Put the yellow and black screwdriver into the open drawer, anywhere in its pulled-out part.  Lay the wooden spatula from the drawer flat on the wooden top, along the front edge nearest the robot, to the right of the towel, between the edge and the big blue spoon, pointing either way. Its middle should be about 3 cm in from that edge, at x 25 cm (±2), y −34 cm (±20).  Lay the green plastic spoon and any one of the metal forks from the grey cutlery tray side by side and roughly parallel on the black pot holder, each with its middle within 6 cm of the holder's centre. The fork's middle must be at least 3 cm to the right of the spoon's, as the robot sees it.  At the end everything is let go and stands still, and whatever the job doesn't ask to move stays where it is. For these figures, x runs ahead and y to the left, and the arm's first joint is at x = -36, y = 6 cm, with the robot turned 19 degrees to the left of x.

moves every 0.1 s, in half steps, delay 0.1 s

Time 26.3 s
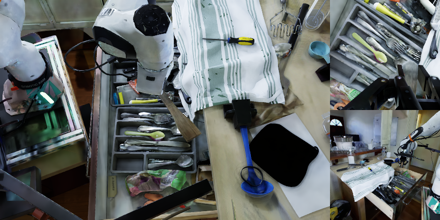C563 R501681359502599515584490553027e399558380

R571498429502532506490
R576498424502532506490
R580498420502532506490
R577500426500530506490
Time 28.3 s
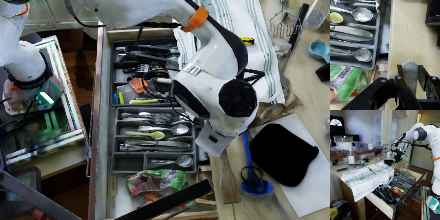C563 R545688324509598519599489510027e444580372

R519536489498506504490
R519528487498506502490
R517524485498506500490
R517522485498506500490
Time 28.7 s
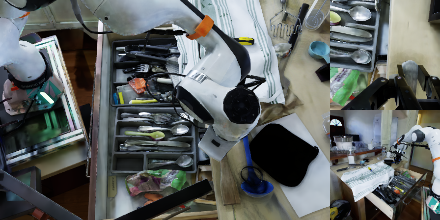C563 R547694324507598520599490510027e448584372

R517522485496506500490
R517524487496506500490
R517520487496506500490
R515514487496506500490
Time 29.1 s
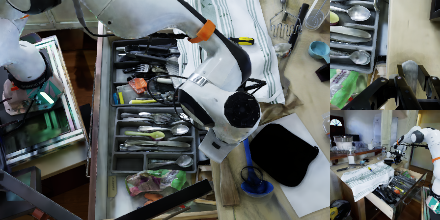C563 R547696324507598521599491509027e449585371

R515510485496504498490
R513506485496504498514
R513504485496504498513
R513506487494504498513
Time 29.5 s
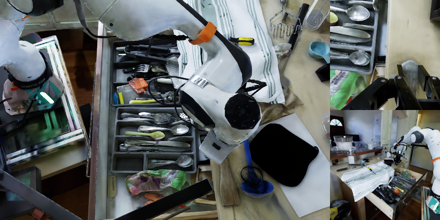C563 R548697324507598521599491509031e449586371

R510506490496504500505
R506506494
R502504496
R502502496
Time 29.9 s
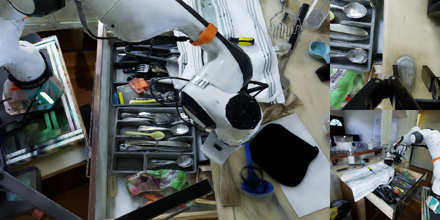C563 R549698323508598520599490508040e450587371

hold
hold
R496498498
R496498500
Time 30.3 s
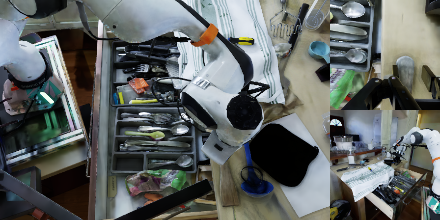C563 R550698323508598519599490507040e451587371

R496500500
R496498500
hold
hold
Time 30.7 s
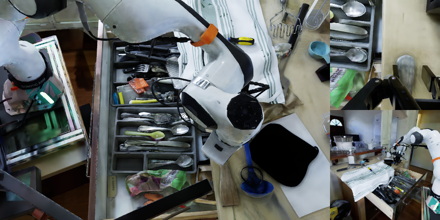C563 R549698322508598519599491507040e450587370

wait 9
R496462502498494500500
R494424502498486498500
R502406538496472498500
R508400574494460496500
